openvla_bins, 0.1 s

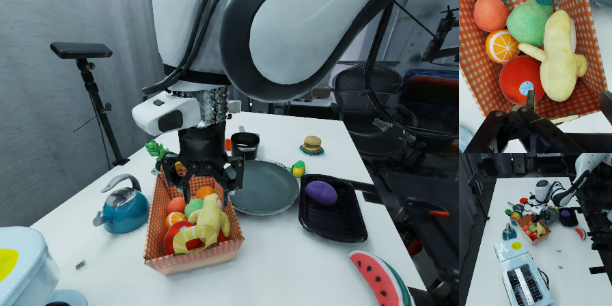R -43 91 386, 1 86 50, 100 4 -8, 71. Camera 427, 0 -87 -50

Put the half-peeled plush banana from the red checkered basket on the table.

128 128 128 128 128 128 205
